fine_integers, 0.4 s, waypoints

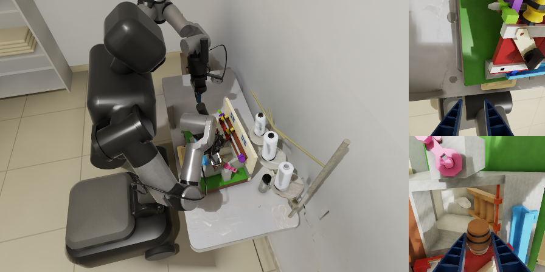R 299 -96 143, 28 10 -95, -96 -6 -29, 29. L 278 151 228, -2 -24 -97, 6 -97 24, 25. Camera 115 -677 1085, 14 58 -80, 97 -23 0
29894,-9581,14346,-21027,19446,-1964,2896,27832,15088,22809,28940,873,-407,2506

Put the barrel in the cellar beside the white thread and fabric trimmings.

29944,-9452,13567,-21012,19515,-1966,0,27826,15166,22820,28942,889,-410,2514
